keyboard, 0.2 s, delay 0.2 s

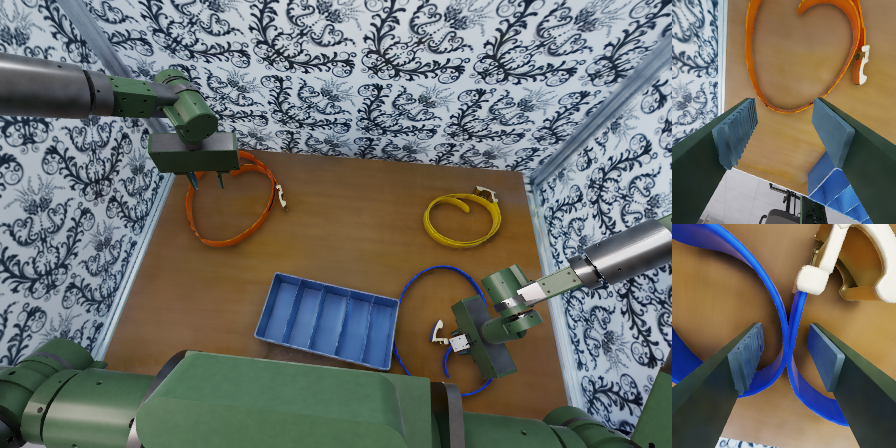R 304 810 82, -1 100 0, -28 0 96, 41. L -296 609 410, -18 98 6, 97 17 17, 51. Camera 829, 0 90 44, 100 0 0

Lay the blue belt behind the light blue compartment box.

R> d1 x41 L> x1
